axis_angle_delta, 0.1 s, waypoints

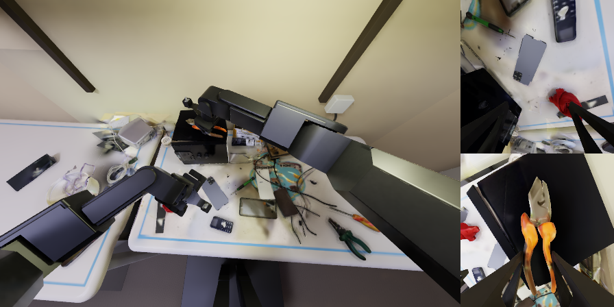R 600 123 211, 16 21 -97, 89 -46 5, 47. L 347 165 134, 18 -11 -98, -84 51 -21, 99. Base. Camera 216 27 662, 50 0 -87, 1 -100 1

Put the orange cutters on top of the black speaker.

right position: -0.4 -0.2 -1.8; rotation: -0.77 0.51 0.38 1.2; gripper: 3.1
left position: 0.0 0.0 0.0; rotation: -0.58 -0.38 0.72 0.4; gripper: 9.9
base: -0.1 0.1 0.0
